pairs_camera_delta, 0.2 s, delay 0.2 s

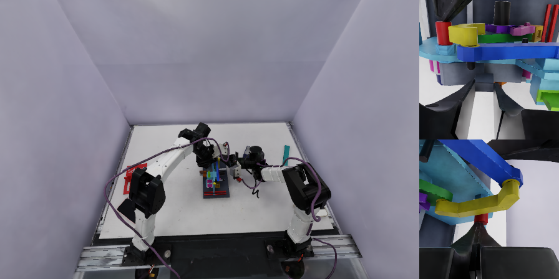R 63 107 875, -98 1 19, -7 -93 -35, 0. L -11 125 834, 48 53 70, 4 78 -62, 23. Camera 878, 0 -62 -79

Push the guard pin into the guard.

R: position x=+7 y=+1 z=+1 rotation rx=-0.4 ry=+0.0 rz=-0.1 | L: position x=-3 y=-1 z=-4 rotation rx=-0.4 ry=-0.2 rz=+0.3 grip=+21
